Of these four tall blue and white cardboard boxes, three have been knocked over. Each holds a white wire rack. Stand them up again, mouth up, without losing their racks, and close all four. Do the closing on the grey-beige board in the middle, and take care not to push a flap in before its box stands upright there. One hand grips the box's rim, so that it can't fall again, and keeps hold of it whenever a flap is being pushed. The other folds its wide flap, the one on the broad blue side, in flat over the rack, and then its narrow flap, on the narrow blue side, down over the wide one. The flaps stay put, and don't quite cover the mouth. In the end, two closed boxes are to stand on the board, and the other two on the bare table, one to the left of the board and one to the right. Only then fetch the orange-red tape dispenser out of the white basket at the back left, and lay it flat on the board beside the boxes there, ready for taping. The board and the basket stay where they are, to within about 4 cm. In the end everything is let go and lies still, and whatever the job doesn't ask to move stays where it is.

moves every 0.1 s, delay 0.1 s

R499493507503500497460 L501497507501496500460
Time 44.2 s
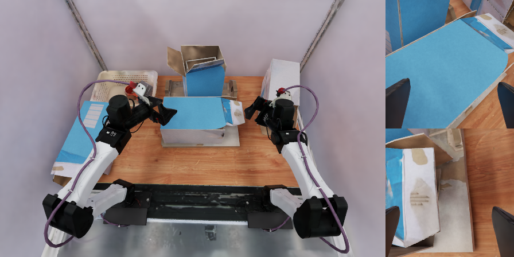C560 R564683379486543589591541494088 L474658370572513568569479431088

R498486515507500494460 L503494514501493500460
R492477525511499491460 L512492521501491500460
R485465533515498489466 L519487526501489499460
R483455536518497488470 L521478527504489498460
R482447538520497488484 L522471527505489497471
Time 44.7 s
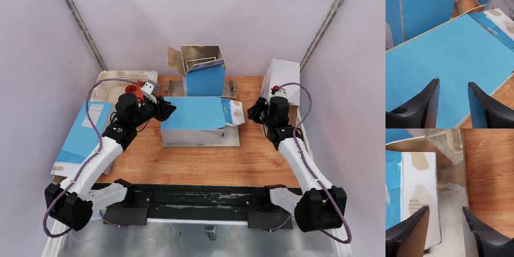C560 R561684384487543589593535497025 L478662374568519571574479436018

R482446539521498488500 L522468527506488496494
R479448538520497488500 L525468527506489495500
R477449538520497488500 L527470527505489495500
R477449537520497488500 L528472526505489495500
R477449536520497489500 L528471526505489495500
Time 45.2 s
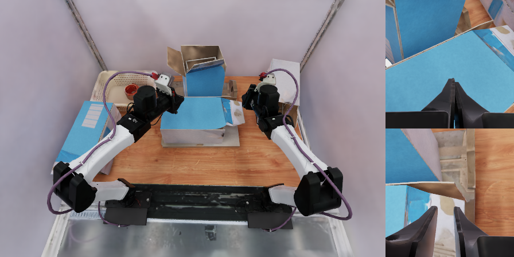C560 R553674396486531594597523507016 L489660383561521577580481443000

R475449535520497489500 L530471525505490495500
R475450533519498490500 L528471524505490494500
R477453530518498491500 L526472522505491494500
R483458523516499493500 L519474516505492494500
R486463520514499494500 L516474515505494494500
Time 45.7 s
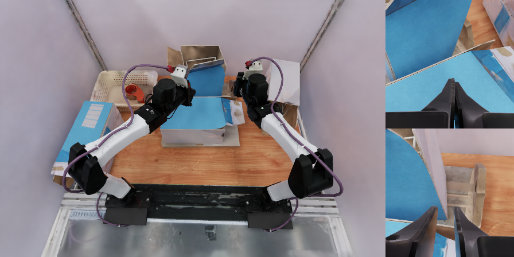C560 R543665408483519597598510515016 L500659390554522581584482449000

R487466517513500495500 L515473513506495494500
R486468516512499496500 L515472513506496494500
R487470514511499497500 L515475511505497494500
R489471512510499498500 L513476509505498494500
R491471510510500498500 L511476507504498494500
